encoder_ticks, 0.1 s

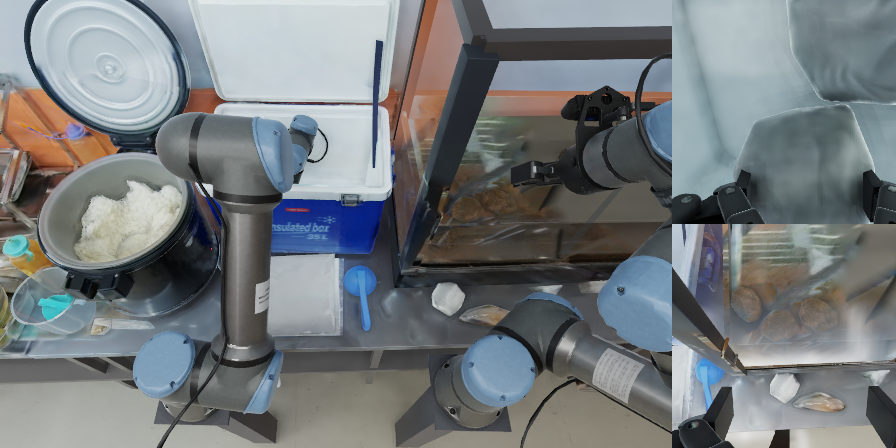R joints -51 -34 -113 -99 74 35, 262 -360 610, 48 2 -87, 0 -100 -3, 88. L joints -96 -134 -94 -63 108 -10, 553 190 99, -30 33 -90, -6 -94 -33, 66. Camera -181 -18 1159, 54 2 -84, 2 -100 -1
1470,1667,759,923,2885,2447,88,953,526,979,1335,3272,1937,66

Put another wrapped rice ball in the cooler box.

1470,1667,759,923,2885,2447,88,954,503,977,1359,3273,1938,65
